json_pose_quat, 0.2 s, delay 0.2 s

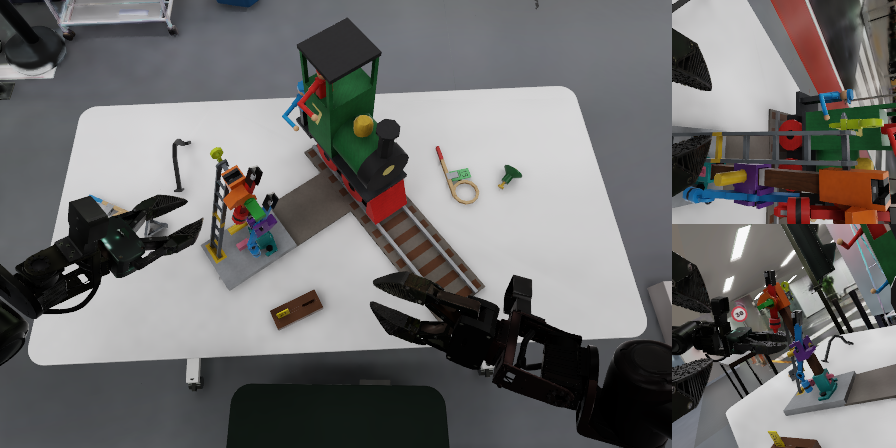R 309 -61 238, 40 90 -14, -50 9 -86, 44. L 483 257 145, 64 -60 -48, -72 -69 -10, 44. Camera 161 -12 856, 39 1 -92, 0 -100 -1
{"right": {"position": [0.309, -0.061, 0.238], "rotation": [0.654, -0.676, 0.338, 0.029], "gripper": 0.044}, "left": {"position": [0.483, 0.257, 0.145], "rotation": [0.159, 0.783, -0.359, 0.483], "gripper": 0.044}}

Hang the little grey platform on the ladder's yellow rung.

{"right": {"rotation": [0.654, -0.676, 0.337, 0.030], "gripper": 0.045}, "left": {"position": [0.496, 0.282, 0.105], "rotation": [0.073, 0.795, -0.298, 0.523]}}
